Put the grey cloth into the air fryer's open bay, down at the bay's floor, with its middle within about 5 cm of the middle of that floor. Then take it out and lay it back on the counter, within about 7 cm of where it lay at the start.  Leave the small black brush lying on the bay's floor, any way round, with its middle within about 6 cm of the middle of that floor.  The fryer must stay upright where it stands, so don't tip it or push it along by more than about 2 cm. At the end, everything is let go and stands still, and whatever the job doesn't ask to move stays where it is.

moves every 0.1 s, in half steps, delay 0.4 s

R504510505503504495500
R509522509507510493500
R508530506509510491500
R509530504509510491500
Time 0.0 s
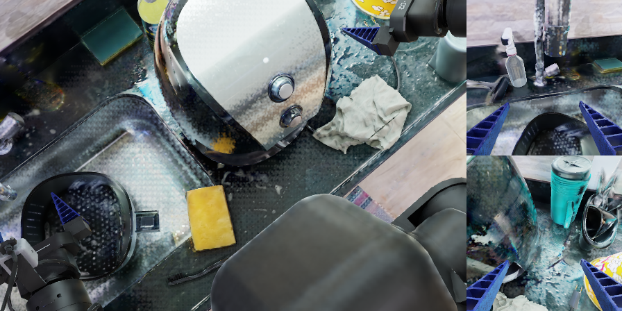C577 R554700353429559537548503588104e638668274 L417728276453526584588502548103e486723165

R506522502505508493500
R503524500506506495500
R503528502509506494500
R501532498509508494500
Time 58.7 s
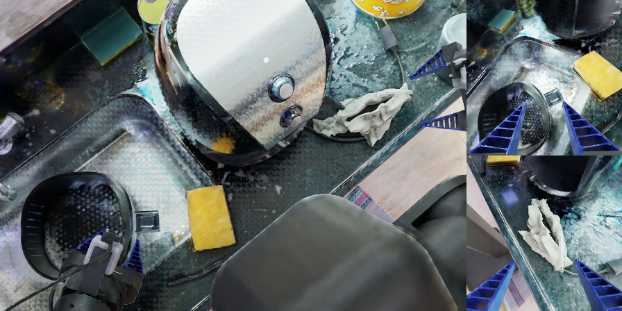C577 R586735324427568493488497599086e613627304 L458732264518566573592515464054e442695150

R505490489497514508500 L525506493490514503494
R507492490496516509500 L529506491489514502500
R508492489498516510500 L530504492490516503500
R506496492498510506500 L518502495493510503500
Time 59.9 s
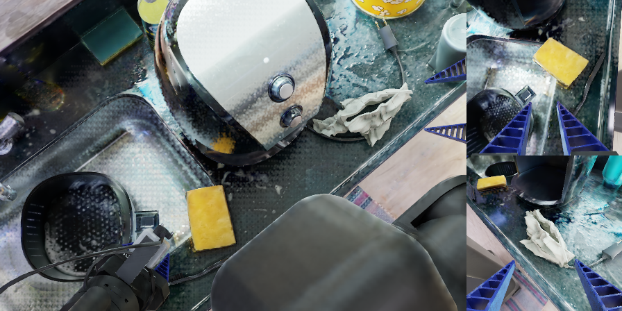C577 R588731320419558508509500600086e616629303 L473735260532580551577510437038e431693166

L526510494494512505500
L526510494494512505500
L526508494494512505500
L523510495495512504500
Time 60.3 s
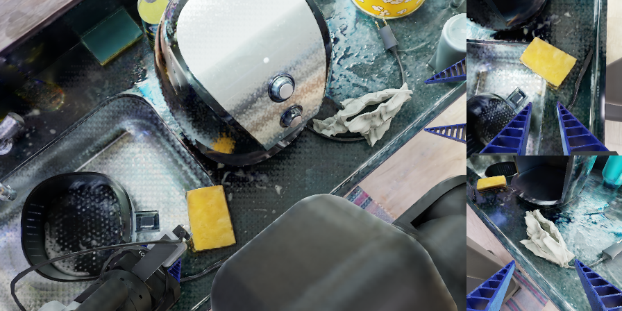C577 R588731320419558508510500600086e616629303 L478737258534583544571508430038e430694172

L522510493495512504500
L519510494495510504500
L517508497495508504500
L514510498496506502500
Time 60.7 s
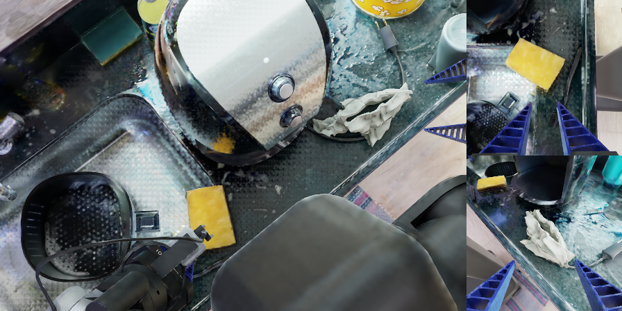C577 R588731320419558508510500600086e616629303 L483739257534586537564507424038e429696180

L512508496496506502500
L507506497
L507504500499504502494
L508506499497506500494e492490514
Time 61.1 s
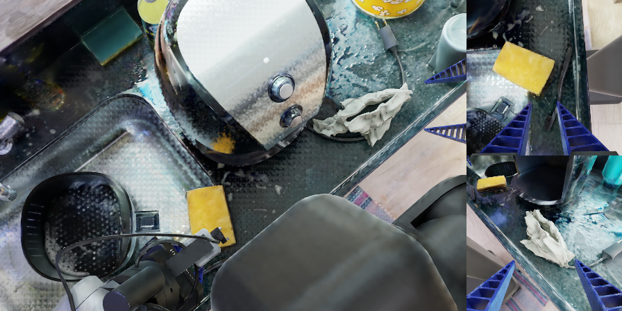C577 R588731320419558508510500600086e616629303 L487741255535588532559506419038e430698185

L510506497496506502500e492488519
L507504497496504502500
L508504499497504500500
L508504499497504500500
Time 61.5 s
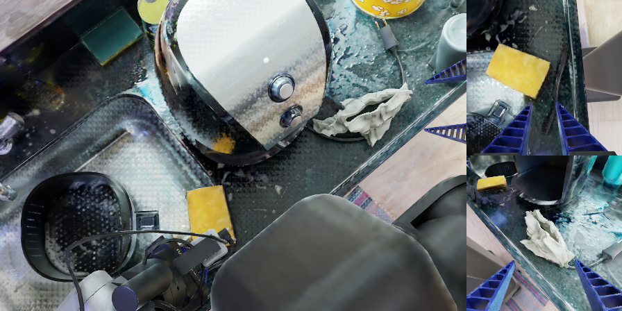C577 R588731320419558508510500600086e616629303 L489742255535589529556505417034e430699187

Re506496492 L508506496497506500500
Re506496492 L508504496497506500500
L510504497496504502500e493488517
L510504497496504502500e492486519
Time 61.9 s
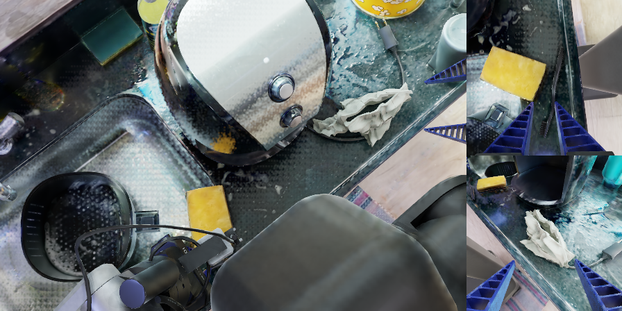C577 R588731320419558508510500600086e616629303 L491743254535590526553503415033e429697190

L507506497497506500500
L507506497497504500500
L508504499497504500500
L506502499
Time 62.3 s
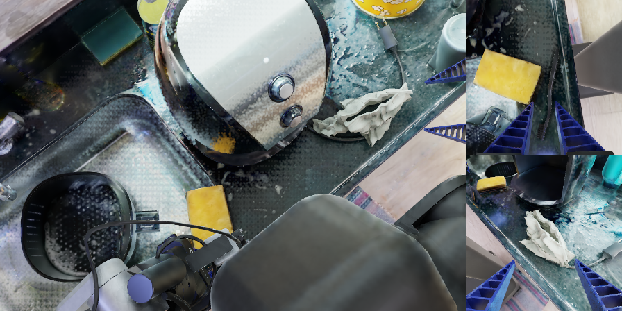C577 R588731320419557508510500599086e617629303 L493744254535591522550502414033e429697193

hold
Le494490505
Le494490505
hold
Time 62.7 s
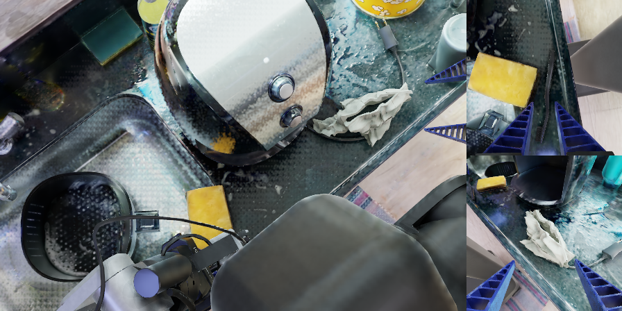C577 R588731320419558508510500600086e617629302 L494744253535591520548501412033e429696195

hold
hold
L500518497498498499500
L499532494498494499500
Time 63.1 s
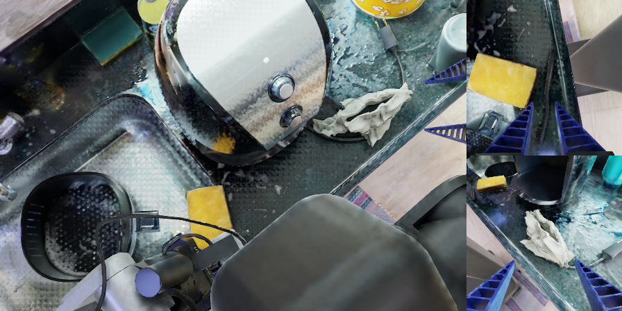C577 R588731320419558508510500600086e617629302 L494745253535591520547501412033e429696196

L496536492499494502500
L497528493500496500500
L498522496500496500500
L500514497
L501510498500498500494
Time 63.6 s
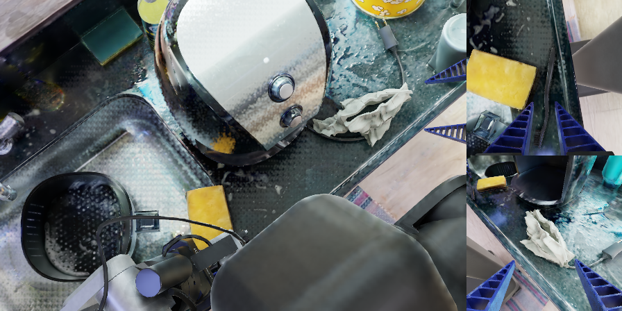C577 R588731320419558508510500600086e617629302 L494748253535592520549500413033e429697194

L500512500500500500494
L500516500
L500516500
L501514498
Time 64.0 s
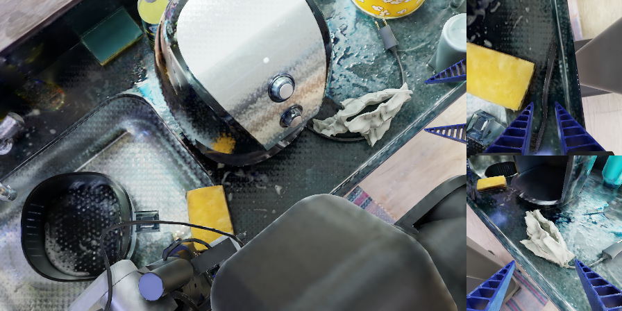C577 R588731320419558508510500600086e617629302 L494752252534592521551500414031e430698191

L501508498500498500473
L500504500500498500473
L500502500500500500487
L500500500500500500491
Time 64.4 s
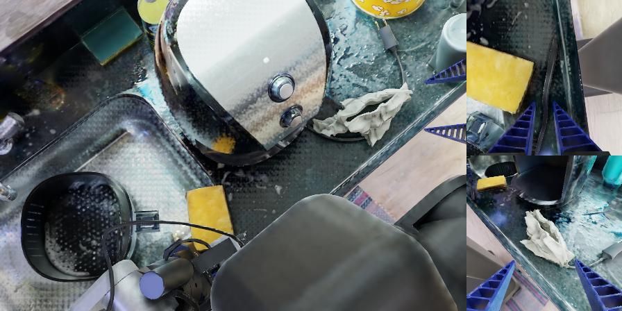C577 R588731320419558508510500600086e617629302 L494755252534592521551500414027e431699190

L500500500500500500491
L500502500500500500491
hold
hold
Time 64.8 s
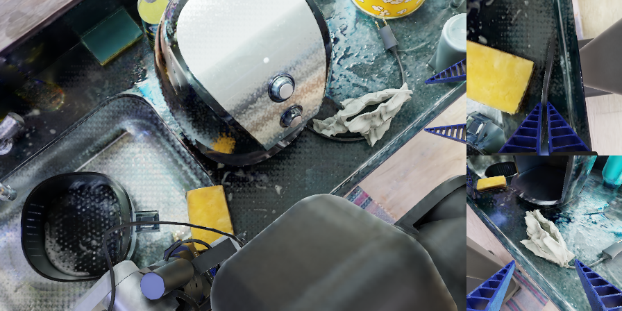C577 R588731320419558508510500600086e617629302 L494756252534592521552500415010e431699190

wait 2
L499480502
L498458503
L493434520503506500491
L490424532503510500492
L490450527504506501492
L495482514
hold
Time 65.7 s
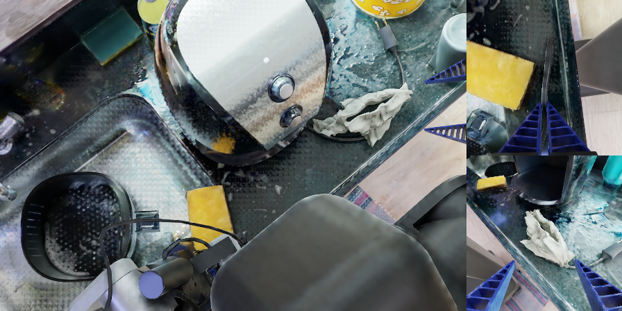C577 R588731320419558508510500600086e617629302 L494751252535592519551499414010e430698192

hold
L502496518514508505492
L502492536526514508492
L505492538530516509492
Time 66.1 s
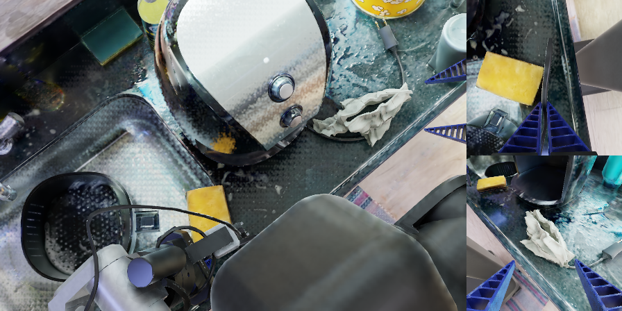C577 R588731320419558508510500600086e617629302 L492743256535592519549500413010e428694197

L503492537530518509492
L505494535530518509492
L503494537530516509492
L505494535527516510492
L505494538529516511492
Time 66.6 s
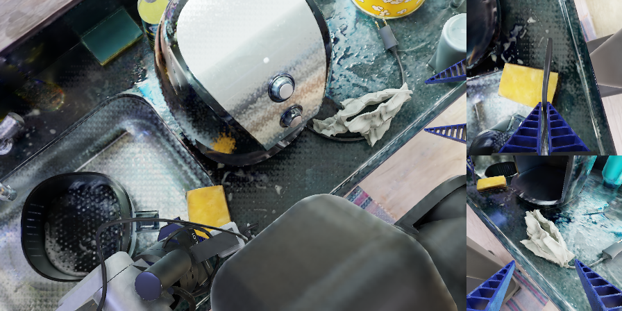C577 R588731320419558508510500600086e617629302 L492742263532589533540519410010e428695197

L511494540530518509492
L517496539531516507492
L519498543531514507492
L527502541530514506492
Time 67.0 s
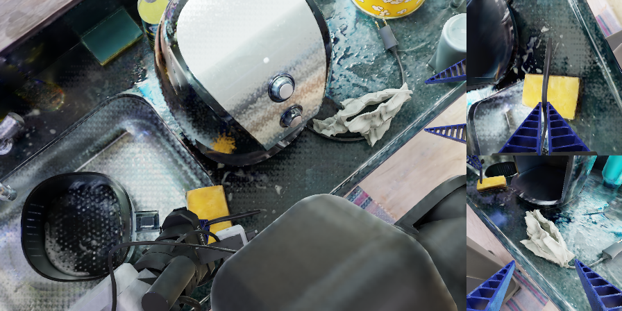C577 R588731320419558508510500600086e617629302 L492740272530582548527541413010e429696193

L538502547530514506492
L546502549530512506492
L553502550529510504492
L557506545526508501492
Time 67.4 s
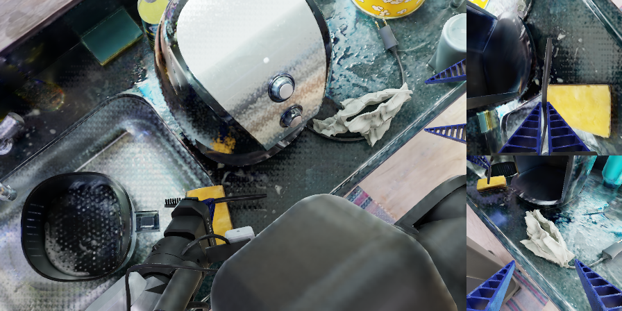C577 R588731320419558508510500600086e617629302 L496739281531571563513563423010e431700190

L548508536520506502492
L548508536519504501492
L553506542522504501492
L556508542522506501492
